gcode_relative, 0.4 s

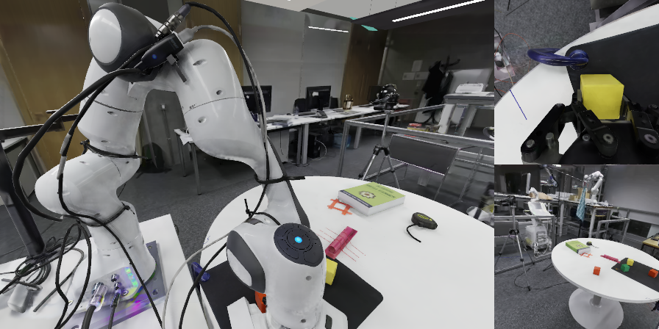R 279 -408 27, 0 2 -100, 19 98 2, 51. Camera 113 -578 575, 43 82 -37, 88 -48 -3

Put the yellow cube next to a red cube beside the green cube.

G91 G1 X-0.5 Y7.2 Z32.5 A0.0 B0.0 C0.0 S10.8
